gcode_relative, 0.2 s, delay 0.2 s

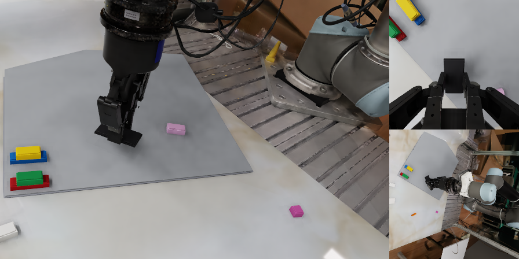R 545 -37 57, 3 4 -100, -85 -53 -5, 31. Camera 833 290 427, -65 -45 -61, -70 67 25

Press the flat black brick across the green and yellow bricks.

G91 G1 X8.8 Y-2.1 Z2.4 A0.7 B-0.5 C-3.5 S0.0
